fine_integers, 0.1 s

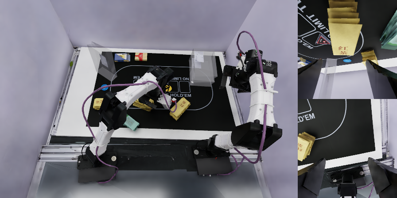R 254 -389 252, 39 -12 -91, -31 -95 -1, 86. L 306 32 137, 12 13 -98, -85 52 -3, 86. Camera -147 67 933, 48 -6 -88, -8 -100 2
25387,-38861,25207,29805,-4764,6351,8608,30628,3221,13726,-14535,25955,800,8606

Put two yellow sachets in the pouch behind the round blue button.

25358,-39086,25219,29731,-4873,6331,8620,30548,3381,13632,-14556,25943,1052,8620
